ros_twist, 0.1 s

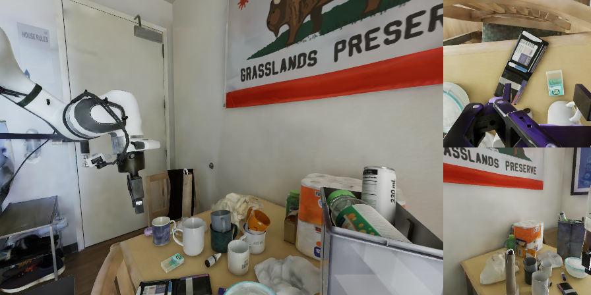R 369 90 267, 4 -16 -99, 11 98 -16, 69. Camera 247 -464 517, 62 78 -12, 78 -62 1

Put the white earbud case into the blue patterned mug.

twist: {linear: {x: 0.033, y: 0.126, z: -0.078}, angular: {x: 0.02, y: -0.26, z: 0.03}}
gripper: {position: 0.070}
